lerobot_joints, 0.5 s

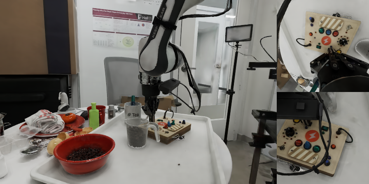R joints 4 51 -16 -109 13 158 -11, 578 -161 53, -3 -12 -99, 12 98 -13, 0. Camera 361 491 293, 39 -90 -17, -92 -40 2
{"j1.pos": 3.7, "j2.pos": 50.8, "j3.pos": -16.4, "j4.pos": -109.2, "j5.pos": 12.7, "j6.pos": 157.9, "j7.pos": -11.4, "grip.pos": 0}

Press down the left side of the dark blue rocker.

{"j1.pos": 4.6, "j2.pos": 51.7, "j3.pos": -17.4, "j4.pos": -108.2, "j5.pos": 12.3, "j6.pos": 156.7, "j7.pos": -10.8, "grip.pos": 0}
